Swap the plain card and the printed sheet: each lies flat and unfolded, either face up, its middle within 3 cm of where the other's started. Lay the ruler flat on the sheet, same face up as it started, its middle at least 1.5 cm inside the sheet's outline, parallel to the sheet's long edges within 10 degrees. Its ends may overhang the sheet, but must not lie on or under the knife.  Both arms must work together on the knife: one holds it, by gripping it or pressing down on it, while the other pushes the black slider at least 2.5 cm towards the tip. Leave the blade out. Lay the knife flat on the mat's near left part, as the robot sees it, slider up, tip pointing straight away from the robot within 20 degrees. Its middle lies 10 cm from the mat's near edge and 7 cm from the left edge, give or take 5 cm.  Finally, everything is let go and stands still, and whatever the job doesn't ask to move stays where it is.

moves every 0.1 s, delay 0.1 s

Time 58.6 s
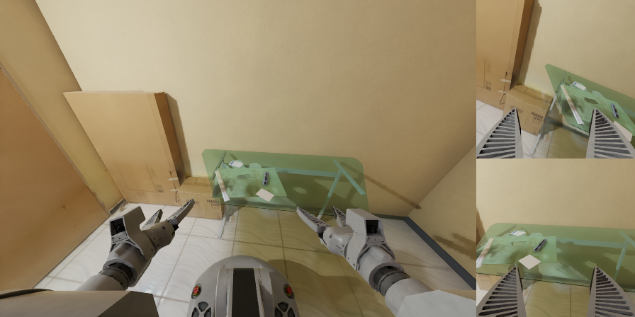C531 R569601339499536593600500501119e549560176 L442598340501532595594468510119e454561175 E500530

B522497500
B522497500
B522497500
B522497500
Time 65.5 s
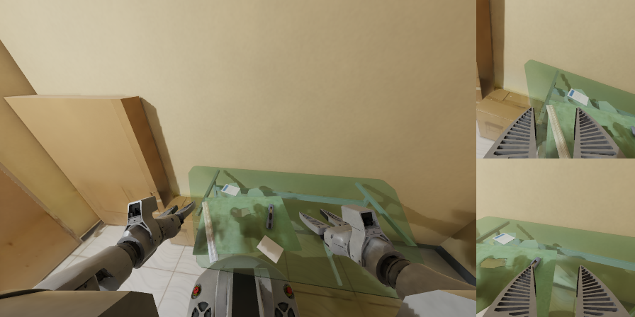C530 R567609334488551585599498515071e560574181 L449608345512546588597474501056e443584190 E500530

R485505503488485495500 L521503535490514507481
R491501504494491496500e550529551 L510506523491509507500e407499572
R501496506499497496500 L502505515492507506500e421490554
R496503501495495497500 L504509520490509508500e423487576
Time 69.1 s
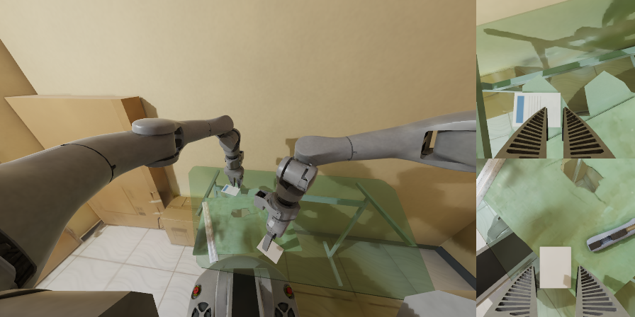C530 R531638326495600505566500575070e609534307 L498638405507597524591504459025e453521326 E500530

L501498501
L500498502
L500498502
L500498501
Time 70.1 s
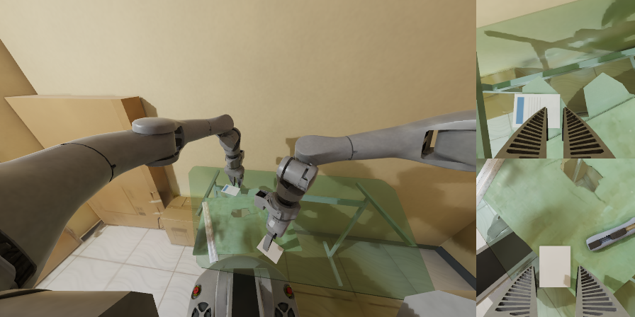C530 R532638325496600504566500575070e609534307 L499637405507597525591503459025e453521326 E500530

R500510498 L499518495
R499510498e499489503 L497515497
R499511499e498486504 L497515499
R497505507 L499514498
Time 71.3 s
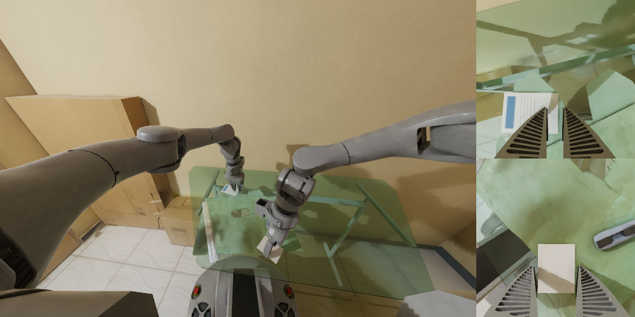C530 R532646324496600504566500575070e608529308 L499647404507597525591503460025e454525326 E500530

R498504501e497491503
R497500506
R497500505
R498501503
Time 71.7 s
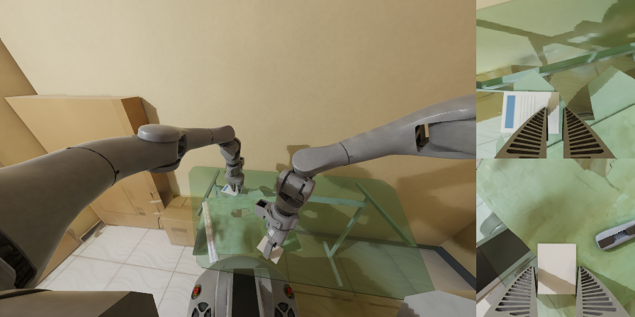C530 R532647324496600503566500575070e607528309 L498648404507597525591504460025e455525326 E500530

R498502503
R498502502e497493503
R498503502e497491503
R497501504
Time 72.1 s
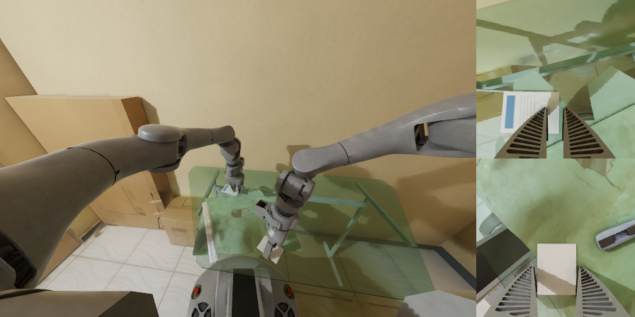C530 R533648324496600503566500575070e607527309 L499648404507597525591504460025e455525326 E500530

R497501503
R497501503501501501495 L500500500500501500495
R498501503501501501495 L500500500500501500495
R498500503501501501492 L499501500500500500492
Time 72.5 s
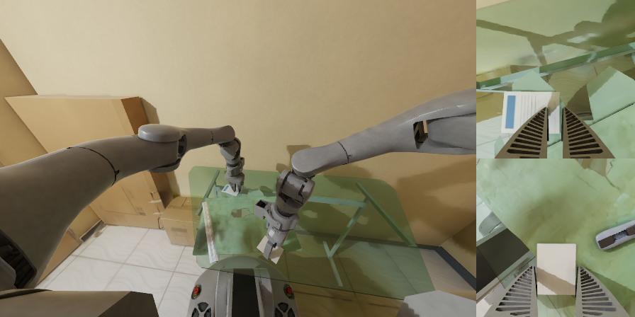C530 R533648324496600504566500575066e606525310 L499648404508597524591503459021e455525326 E500530

R498500502501500501492 L498501501500500500492
R498500500500500500492 L498501501500500500492
R498500500500500500492e497498503 L498501501500500500494
R498500501500500500495 L498501500500500500495
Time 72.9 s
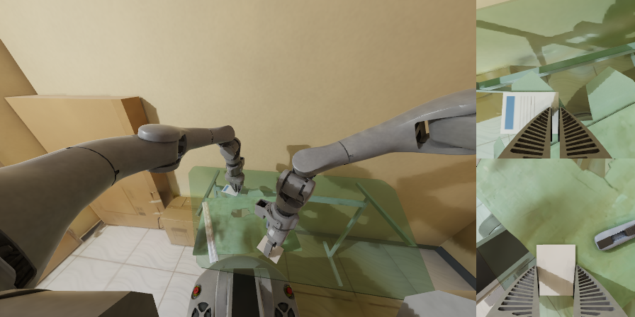C530 R532648324496600504566500575061e607525310 L499647404508597524591503459010e455524326 E500530

R498500502501500500495 L499500500500500500495
R498500502501500501506 L500500500500500500495e503497500
L500500500500500500495
L501499500500500500506
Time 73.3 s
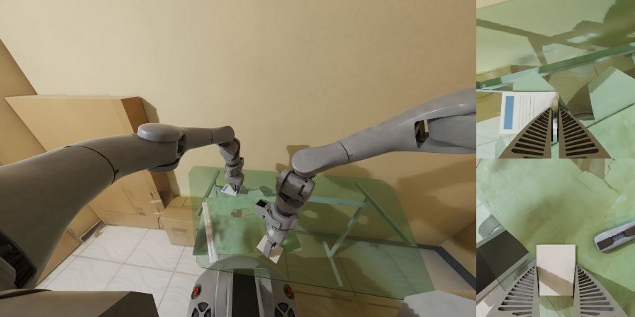C530 R532648325496600504566500575061e607525310 L498648404508597525591503459008e455524326 E500530

hold
hold
hold
hold
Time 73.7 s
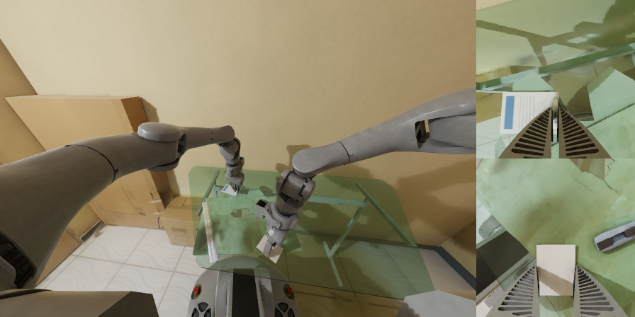C530 R532648325495600505566500575061e607525310 L499648404508597525591503459008e455524326 E500530

hold
hold
hold
R500495500500500500508 L501490500500500500508
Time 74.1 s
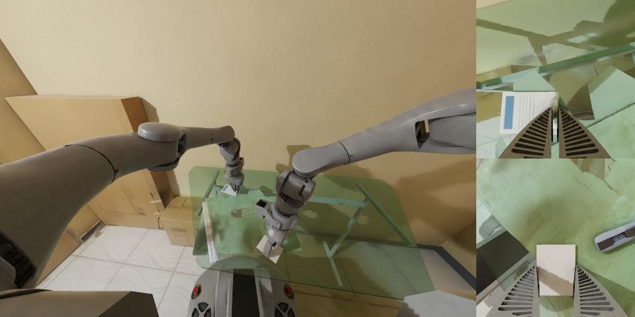C530 R532648325495600505566500575061e607525310 L498648404508597525591503459008e455523326 E500530

R500489500 L500480500
R501477503 L499464501
R502468507 L498454502
R502474524503501501500 L498454502
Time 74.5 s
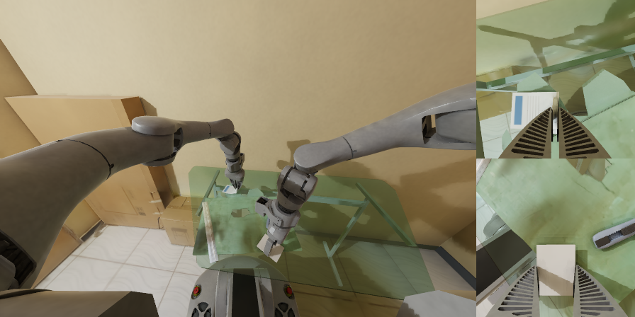C530 R532643324495600504567501575061e608522309 L499639404508597524591503459008e453519326 E500530

R503484535504502503500 L498459502
R505489540504503503500 L498461501
R505492540503503503500 L501465494501503500500
R505496540503503503500 L504468487501505500500
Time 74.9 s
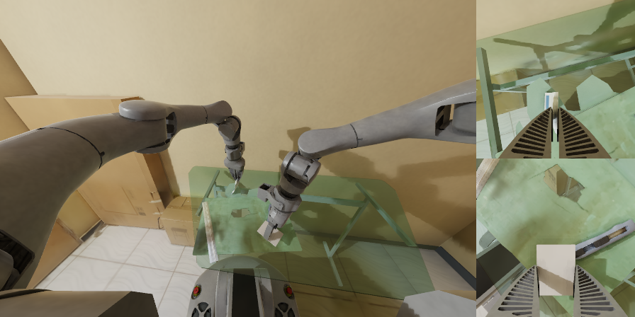C530 R533637336492599508569500573061e609519307 L499623403508597524591503459008e450511325 E500530

R505498539503503503500 L505470484500505500500e485478495
R503500522 L502480491500503500500e495482496
R503500522502501501500 L504488487501505500500
R504499530503502502500 L511493476501507499500
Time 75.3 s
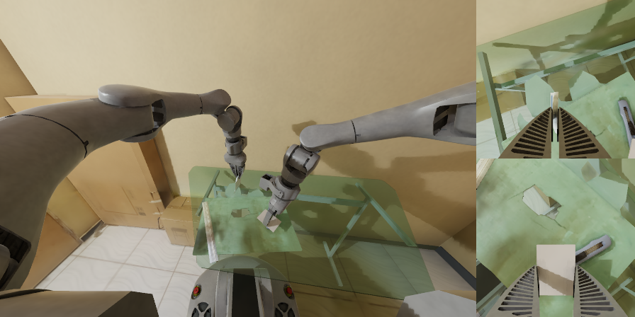C530 R535636349488599512571500570061e610520307 L501614397509597523588503453008e444504324 E500530

R505499537503503503500e500513501 L512495470500509500500
R503500523e500511501 L507496483500505500500e493489496
R505503520500502501500 L508497482501505499500e493488496
R504501529502502502500 L512495476501507499500
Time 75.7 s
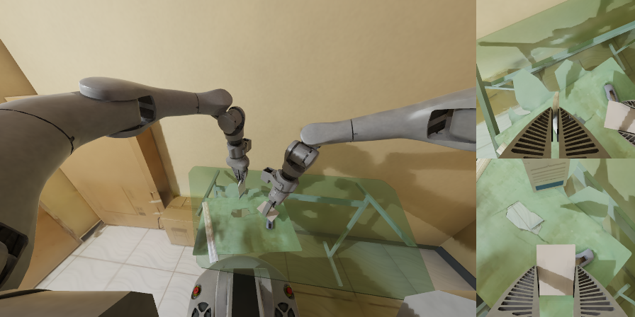C530 R536636361486598516573499568061e610523307 L505614387511597522583503445008e439501323 E500530

R504499537503502503500 L514496469500509499500
R503500530502502503500 L513498469500509500500
R502500525502502502500 L514498468500509499500
R500500522502502502500e497510503 L514498469501509499500
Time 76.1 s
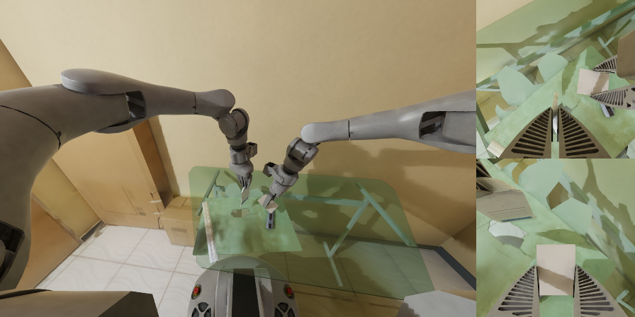C530 R539636373483597519575500566061e609525308 L510613374515597520576502435008e435499321 E500530

R498499514e498509502 L512498469501509499500
R501502501 L513498468500509500500e497491496
R502501498 L513498470500509500500e500490497
L515497469501509499500
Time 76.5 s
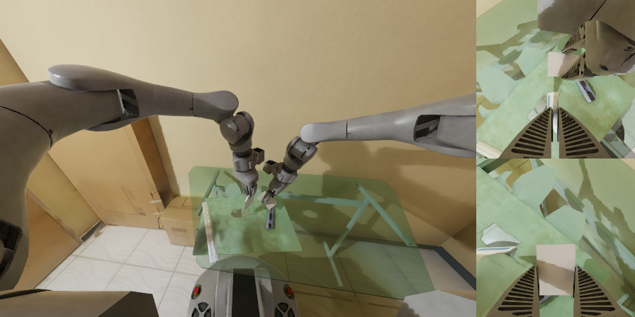C530 R538636377482596521576500565061e608527308 L515613360517597517567501426008e433497320 E500530

L514498469501509499500
L512498474501508499500
L508498484501506500500
L506499488501505500500
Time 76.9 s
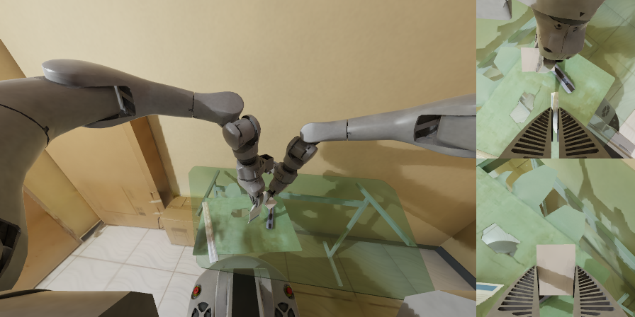C530 R538636377482596521576500565061e608527308 L519613348520597515558500419008e433495320 E500530

L507499489501504500500
L506499490501504500500e504492498
L506498492501503499500e504491497
L505497495
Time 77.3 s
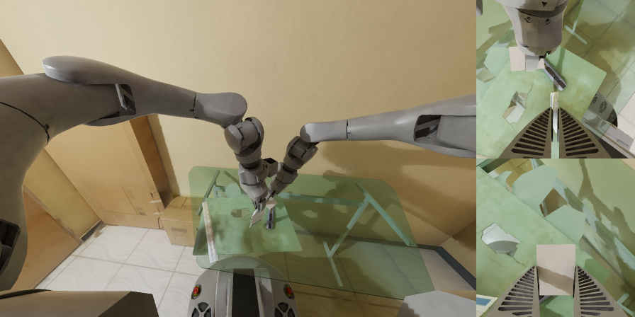C530 R538636377482596521576500565061e608527308 L521614342521597513553500416008e434494319 E500530

L504498496501502500500
L503499496
L503499496500502500500
L502499496
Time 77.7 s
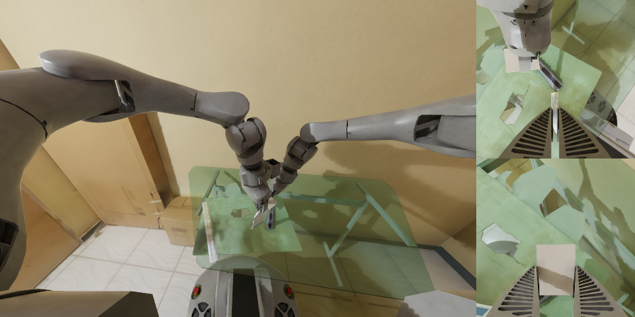C530 R538636377482596521576500565061e608527308 L523613340521597513552501414008e434493319 E500530

L503499495500502500500
L502500496
L501499499
hold
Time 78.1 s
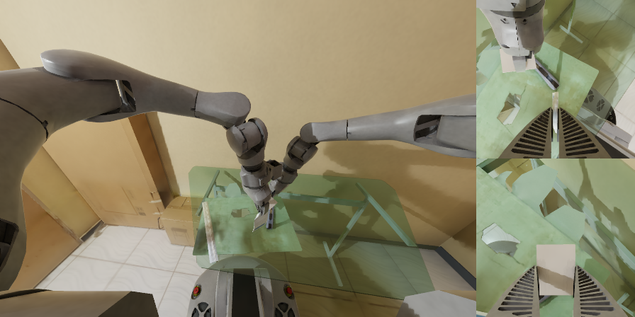C530 R538636377482596521576500565061e608527308 L523613338521597513550500414008e435493319 E500530

hold
hold
hold
hold
